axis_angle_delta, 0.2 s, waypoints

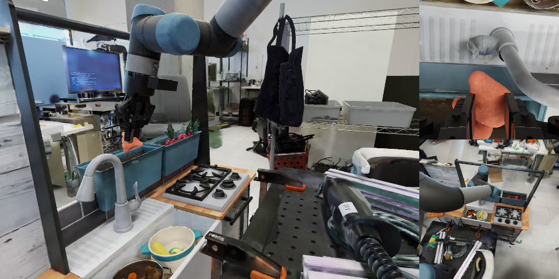R 732 -93 359, 17 11 -98, -12 99 9, 21. Camera 274 355 502, 45 -86 -25, -89 -46 0

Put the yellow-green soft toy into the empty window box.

position: 1.3 0.4 -1.2; rotation: 0.47 -0.37 -0.80 4.3; gripper: 0.0
